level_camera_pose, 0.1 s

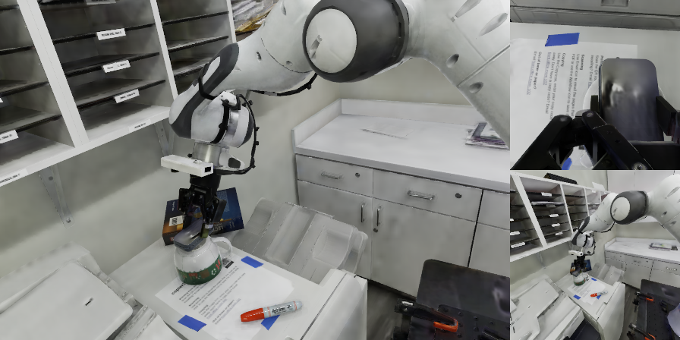R -216 497 673, -32 84 -44, -81 0 58, 58. Camera 622, -6 46 89, 99 13 0
R446624418468584456419500558058

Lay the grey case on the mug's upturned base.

R444627418465582455420500560018
